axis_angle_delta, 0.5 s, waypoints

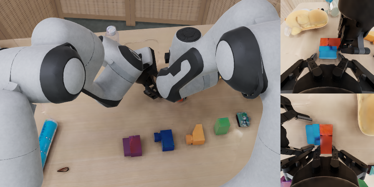R 489 -180 22, 1 0 -100, -3 -100 0, 34. L 544 -128 21, -1 -64 -77, -100 2 0, 78. Camera -152 37 1078, 53 -7 -84, -13 -99 0

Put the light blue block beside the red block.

right position: 0.0 0.0 -0.1; rotation: 0.04 0.45 0.89 0.7; gripper: 0.0
left position: -0.2 -0.2 0.1; rotation: -0.29 0.20 -0.94 0.5; gripper: 3.8
